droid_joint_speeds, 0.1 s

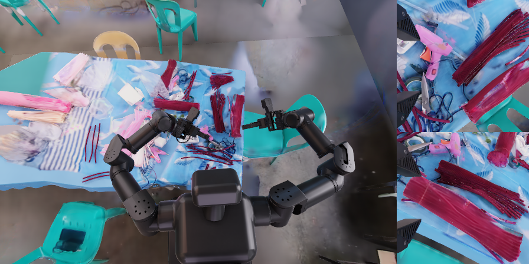R joints -63 -72 65 -95 -105 59 0, 479 -275 112, 26 49 -83, 34 -85 -39, 69. L joints -68 38 -68 -98 113 66 35, 451 1 118, 19 -42 -89, -67 -72 20, 80. Camera -11 46 1232, 39 -2 -92, -7 -100 -1

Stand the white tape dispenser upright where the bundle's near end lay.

[0.11, -0.30, 0.03, -0.64, 0.36, -0.14, 0.21, 0.37, -0.18, -0.02, -0.05, 0.04, -0.73, 0.44, -0.86, 0.26]
